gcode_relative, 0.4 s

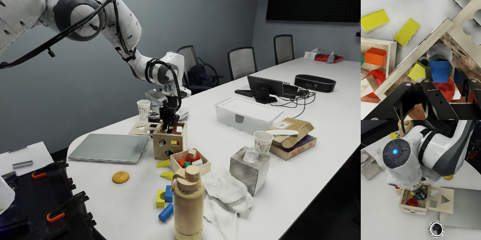R 663 102 144, -18 0 -98, 8 100 -1, 36. Camera 126 -650 646, 57 69 -44, 77 -64 -1

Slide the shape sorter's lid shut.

G91 G1 X-26.2 Y40.4 Z15.4 A-0.4 B-2.3 C-9.9 S36.6
